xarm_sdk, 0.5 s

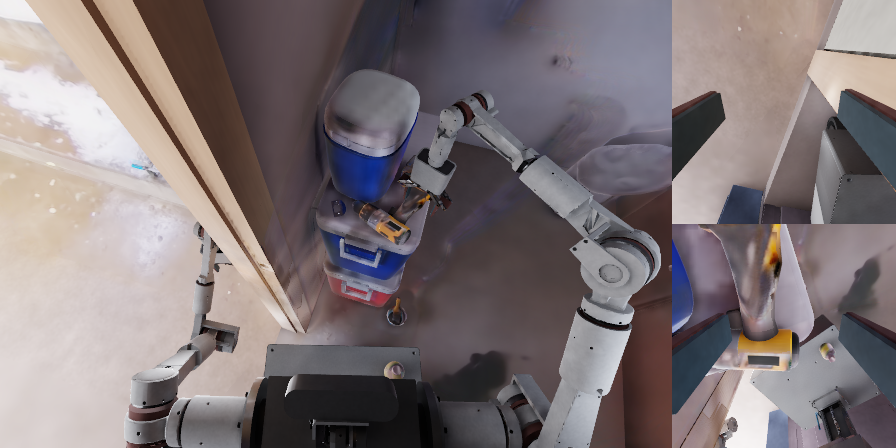R 515 -201 914, 0 -1 -100, -62 -79 0, 77. L 460 413 530, -3 2 -100, 1 -100 -2, 78. Camera 41 -2 1716, 46 3 -89, 2 -100 -2
right.set_servo_cartesian([515.2, -201.3, 914.0, 179.8, -0.3, -38.1])
right.set_gripper_position(836)
left.set_servo_cartesian([460.3, 412.8, 530.3, -179.0, 1.9, 0.9])
left.set_gripper_position(850)

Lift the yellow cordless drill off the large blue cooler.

right.set_servo_cartesian([523.6, -195.2, 891.5, 181.7, -0.1, -38.3])
right.set_gripper_position(850)
left.set_servo_cartesian([460.2, 412.7, 530.3, -179.0, 1.9, 0.8])
